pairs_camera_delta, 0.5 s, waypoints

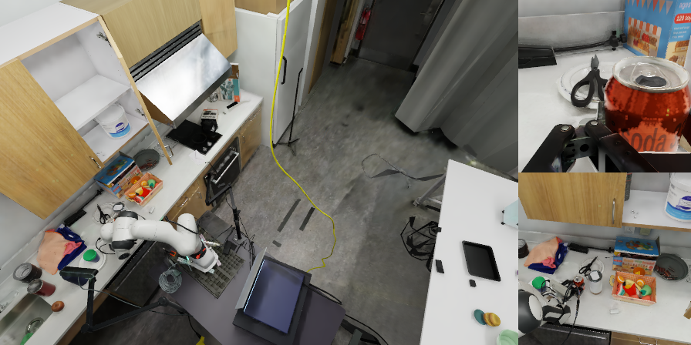R -1095 384 1931, -58 -51 63, 80 -48 35, 66. Camera 1871, 0 -58 -81

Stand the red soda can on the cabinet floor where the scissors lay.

position x=+32 y=-81 z=-139 rotation rx=+0.1 ry=+0.5 rz=+0.7 grip=-1
